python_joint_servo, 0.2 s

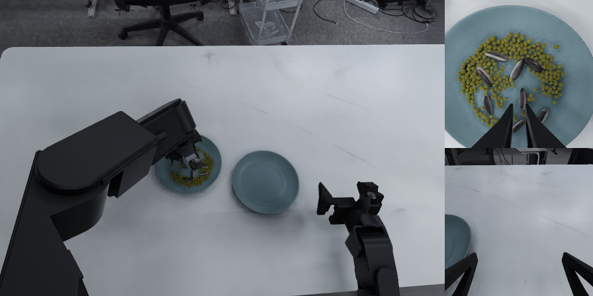R joints 7 12 -8 -105 -14 3 32, 425 -303 72, 92 -3 -38, -3 -100 0, 99. L joints 76 -6 -110 43 -40 -55 51, 543 95 31, -15 -9 -98, -47 88 -1, 14. Camera 203 55 755, 45 -8 -89, -7 -100 6
right.servo_j([0.121, 0.208, -0.146, -1.831, -0.239, 0.055, 0.555])
right.gripper.move(0.099)
left.servo_j([1.324, -0.112, -1.916, 0.755, -0.703, -0.968, 0.892])
left.gripper.move(0.014)

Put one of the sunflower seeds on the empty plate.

left.servo_j([1.299, -0.110, -1.915, 0.737, -0.703, -0.958, 0.881])
